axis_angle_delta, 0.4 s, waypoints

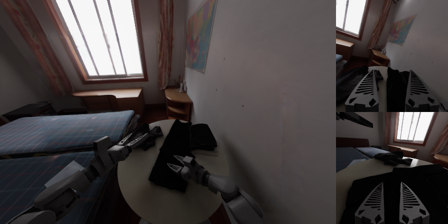R 405 10 46, 62 64 -45, 74 -66 8, 59. L 439 204 261, 87 -46 -14, -39 -84 37, 119. Base. Camera 49 25 668, 84 1 -54, 0 -100 -2

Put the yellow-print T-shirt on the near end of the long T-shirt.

right position: 0.0 0.0 -0.2; rotation: 0.25 -0.95 0.18 0.1; gripper: 6.0
left rotation: 0.49 -0.01 0.87 0.1
base: 0.0 0.0 0.0
